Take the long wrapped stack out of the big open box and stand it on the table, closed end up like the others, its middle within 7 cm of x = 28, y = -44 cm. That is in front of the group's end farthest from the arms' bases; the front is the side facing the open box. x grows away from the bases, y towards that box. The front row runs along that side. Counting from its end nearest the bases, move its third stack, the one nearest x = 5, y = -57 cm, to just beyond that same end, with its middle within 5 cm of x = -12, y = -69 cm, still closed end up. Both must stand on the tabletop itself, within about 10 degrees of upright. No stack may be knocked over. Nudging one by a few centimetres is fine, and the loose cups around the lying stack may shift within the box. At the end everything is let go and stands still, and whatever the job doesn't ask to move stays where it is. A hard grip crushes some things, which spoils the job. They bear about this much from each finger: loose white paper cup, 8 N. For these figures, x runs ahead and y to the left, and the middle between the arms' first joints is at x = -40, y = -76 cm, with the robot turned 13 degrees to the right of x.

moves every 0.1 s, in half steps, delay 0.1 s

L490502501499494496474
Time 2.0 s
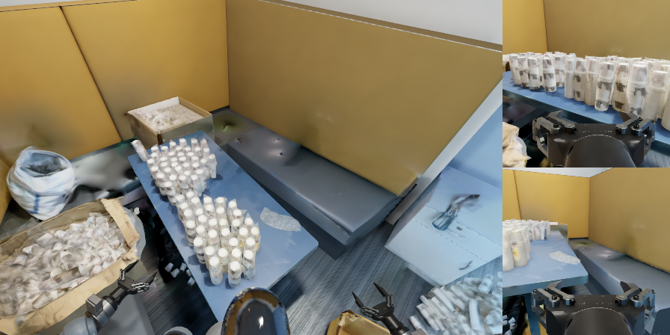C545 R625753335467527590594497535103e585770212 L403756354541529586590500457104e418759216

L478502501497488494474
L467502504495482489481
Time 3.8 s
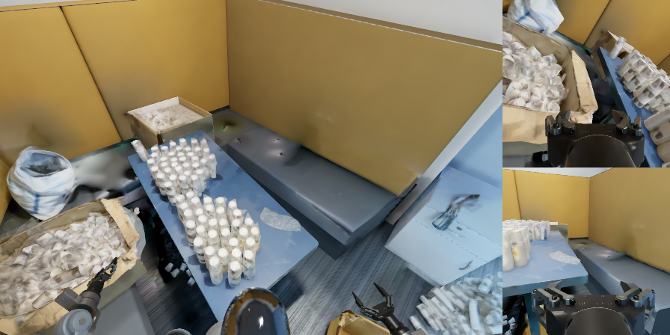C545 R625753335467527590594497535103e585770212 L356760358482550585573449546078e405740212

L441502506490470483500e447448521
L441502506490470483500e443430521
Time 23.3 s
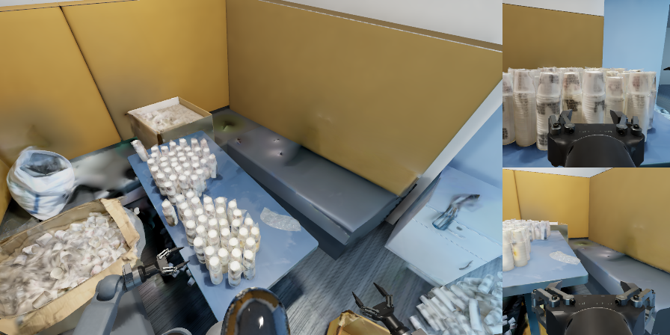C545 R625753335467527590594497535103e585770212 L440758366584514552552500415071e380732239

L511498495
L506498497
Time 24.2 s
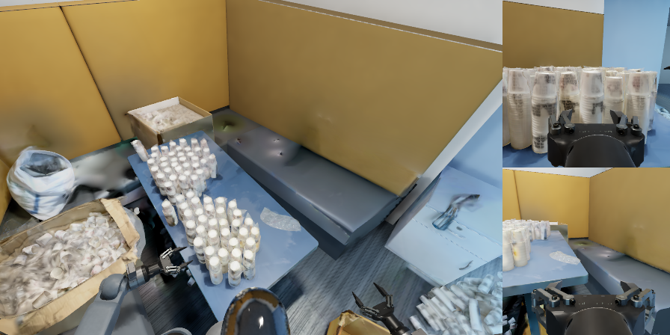C545 R625753335467527590594497535103e585770212 L444759368584515552552500415071e380732241

L536502517
L528502514
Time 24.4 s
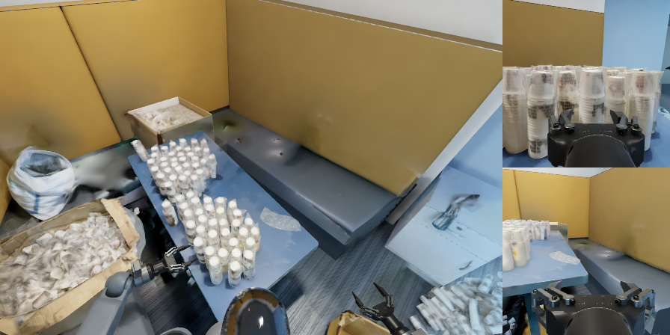C545 R625753335467527590594497535103e585770212 L448760370584515552552500415071e379732243

L525502511
L521502509
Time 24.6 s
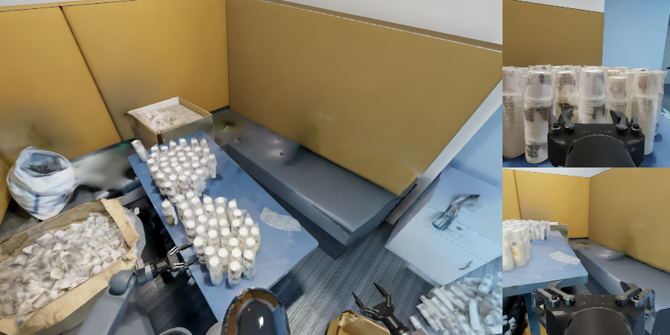C545 R625753335467527590594497535103e585770212 L450760371584515551552500415071e378732245

L517500506
L513500506
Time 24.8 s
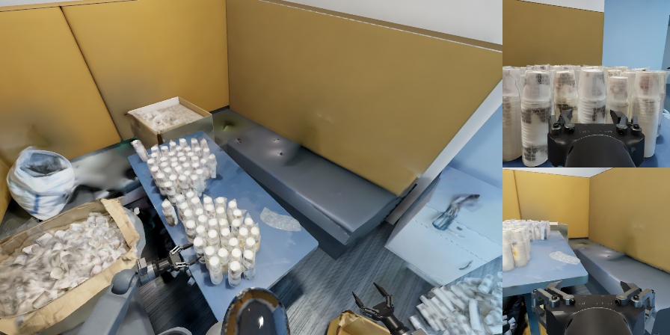C545 R625753335467527590594497535103e585770212 L452760372584515551552500415071e378731246

L513500506
L513500506
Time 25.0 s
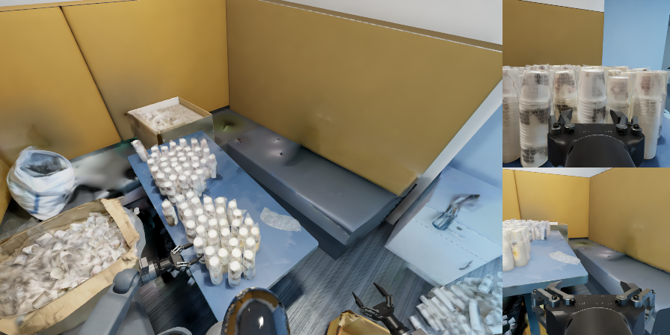C545 R625753335467527590594497535103e585770212 L453761373584515551552500415071e377731247

L513500506
L511498506
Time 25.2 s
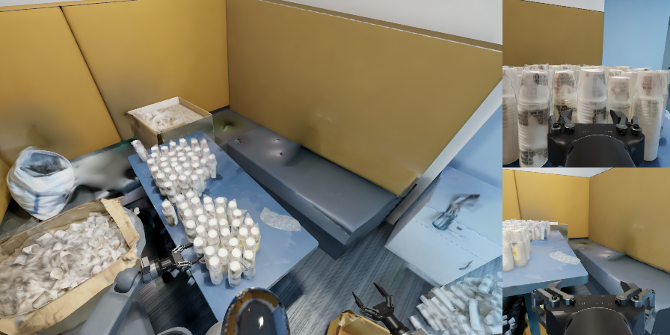C545 R625753335467527590594497535103e585770212 L454761373584515551552500415071e377731248

L506498503
hold
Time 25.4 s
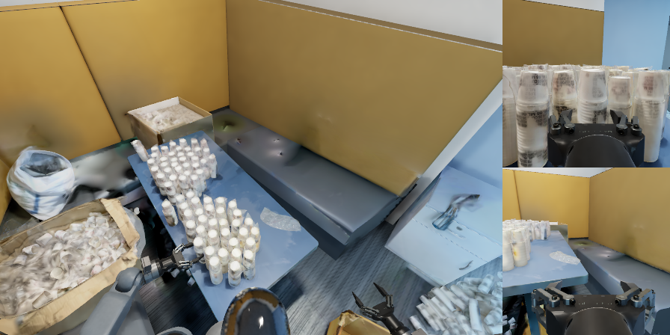C545 R625753335467527590594497535103e585770212 L455761374584515551552500415071e377731249

hold
hold
L502498500502500498460
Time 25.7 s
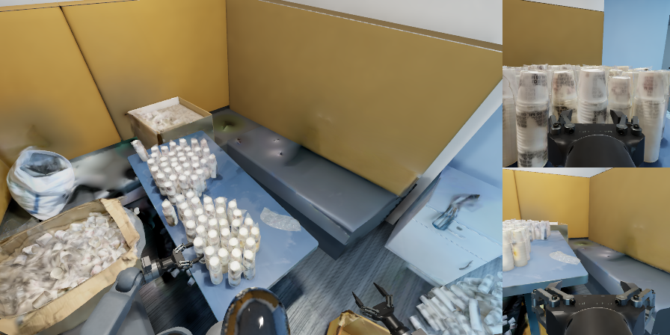C545 R625753335467527590594497535103e585770212 L455761374585515551552500414071e377731249

L502498500500500500460
L500500500500500500471
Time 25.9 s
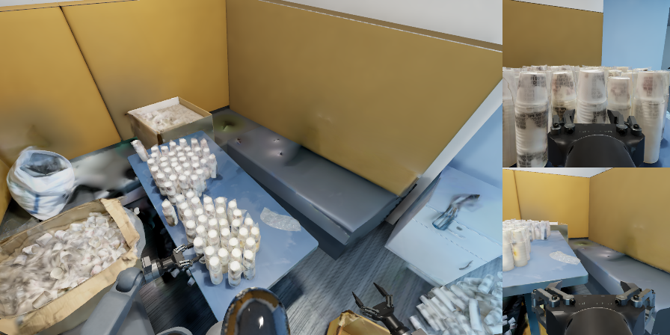C545 R625753335467527590594497535103e585770212 L455761374585515551552500414056e377731249

L500500500500500500481
L500500500500500500481
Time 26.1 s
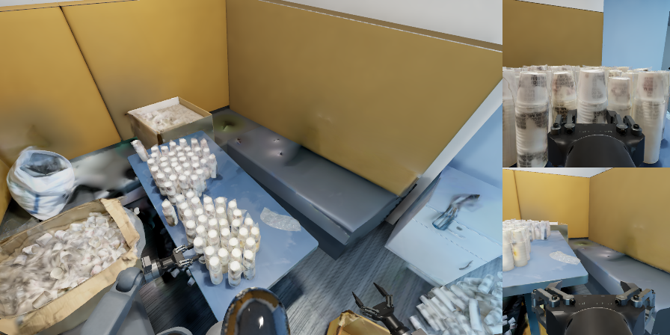C545 R625753335467527590594497535103e585770212 L455760374585515551552500414051e377731249

L500500500500500500481
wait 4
L495492493
L489482488
L482474469
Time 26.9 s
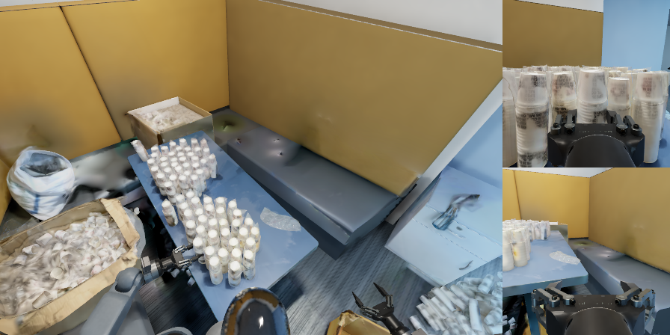C545 R625753335467527590594497535103e585770212 L454760373585515551552500414051e377731247

L476472452
L484480437
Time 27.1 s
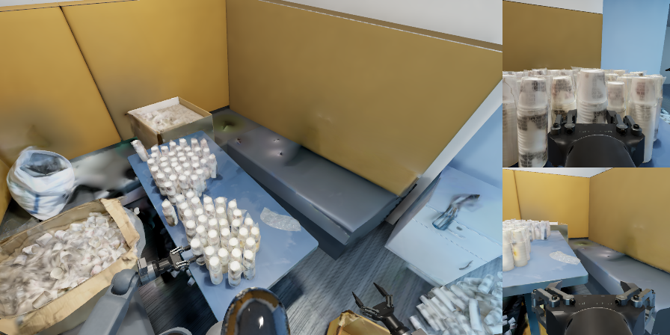C545 R625753335467527590594497535103e585770212 L452757369585515551552500414051e379732243

L495486431
L503492444
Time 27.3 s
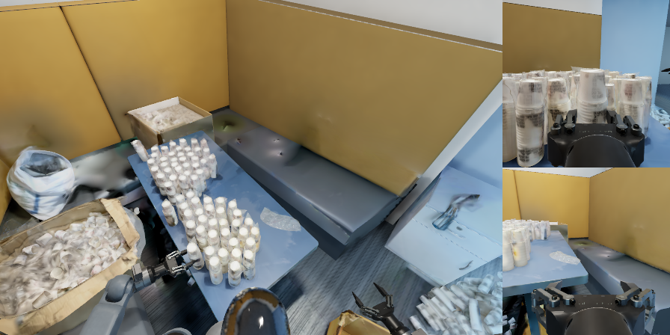C545 R625753335467527590594497535103e585770212 L451755363585515551552500414051e382733236

L517494448
L532496442500504500490
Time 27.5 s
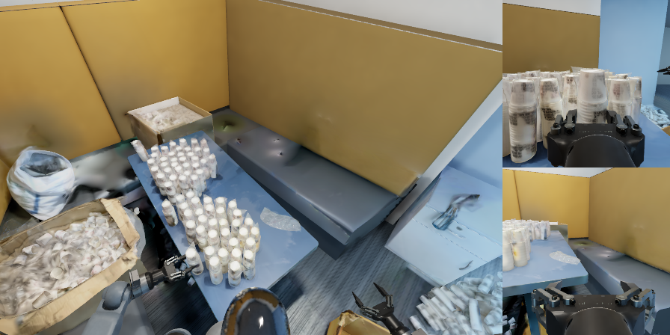C545 R625753335467527590594497535103e585770212 L451755357585515551552500415051e385733230

L539496435
L542496441
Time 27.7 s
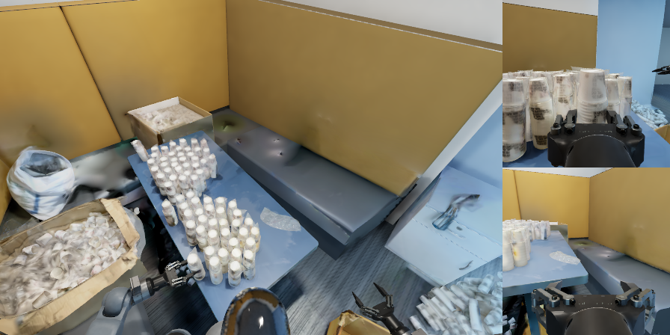C545 R625753335467527590594497535103e585770212 L454755351585515550551500414051e389732224

L548496442
L552496442502504500490
